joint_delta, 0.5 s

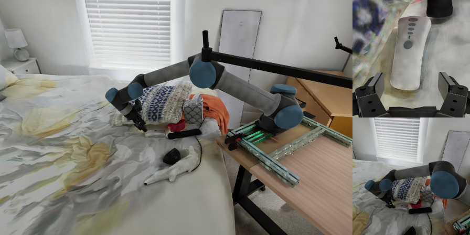R joints -134 -23 45 -84 -106 159, 460 569 48, -12 -52 -84, -95 30 -5, 62. Camera -539 966 800, 71 -45 -54, -53 -85 0

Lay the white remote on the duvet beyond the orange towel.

R486510565436486492500
